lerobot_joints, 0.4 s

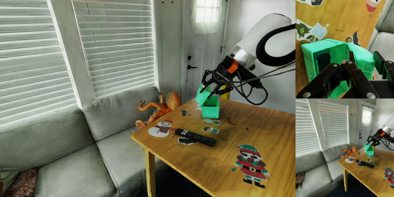R joints -106 23 98 -133 -8 161 60, 620 -60 126, 55 22 -80, 73 33 59, 36. Camera 354 536 374, 68 -62 -38, -70 -71 -9
{"j1.pos": -106.0, "j2.pos": 22.9, "j3.pos": 98.0, "j4.pos": -133.4, "j5.pos": -8.2, "j6.pos": 161.2, "j7.pos": 60.1, "grip.pos": 42}

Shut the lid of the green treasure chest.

{"j1.pos": -110.0, "j2.pos": 28.8, "j3.pos": 99.6, "j4.pos": -140.0, "j5.pos": -8.6, "j6.pos": 168.5, "j7.pos": 56.0, "grip.pos": 76}
